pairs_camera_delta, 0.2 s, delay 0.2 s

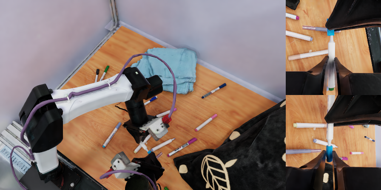R 24 207 622, -14 -52 85, 54 -76 -38, 11. L -9 159 644, 26 91 31, -72 40 -57, 12. Camera 772, -1 -43 -90

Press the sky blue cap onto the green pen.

R: position x=-8 y=-9 z=-3 rotation rx=+1.6 ry=-1.8 rz=+0.0 grip=-11 | L: position x=+10 y=+8 z=-5 rotation rx=-2.7 ry=+1.5 rz=-2.4 grip=-12
